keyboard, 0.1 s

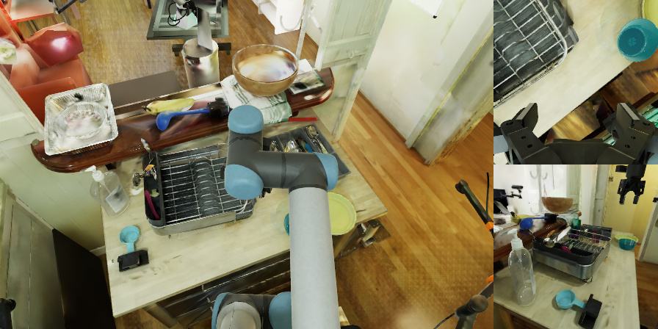R 1 747 461, 1 100 0, 94 0 -34, 85. Camera 1069, 0 80 60, 100 0 0

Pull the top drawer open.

> d7 f4 s2 e1 x40
